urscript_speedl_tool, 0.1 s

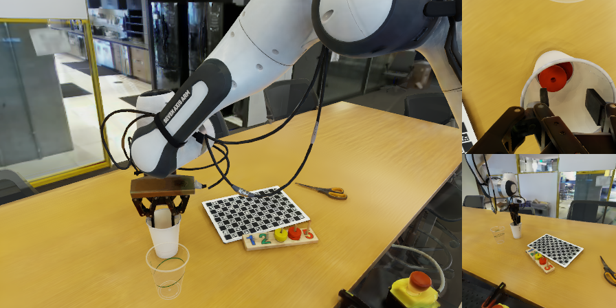R -157 501 632, -1 100 1, -98 0 -19, 45. Camera 593, 2 42 91, 100 -4 0

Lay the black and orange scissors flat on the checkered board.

speedl(in_tool([-0.016, -0.050, -0.134, 0.01, -0.02, -0.17]), a=5)
rq_move(80)
